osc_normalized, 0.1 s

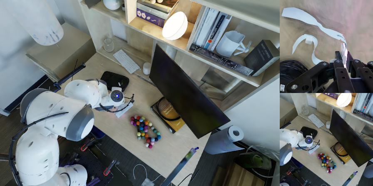R 491 175 30, 6 31 -95, -99 14 -2, 12. Camera 282 -257 1076, 35 29 -89, 64 -76 0

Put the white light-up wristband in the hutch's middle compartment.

[0.055, 0.014, 0.145, 0.022, -0.019, -0.051, 1.00]
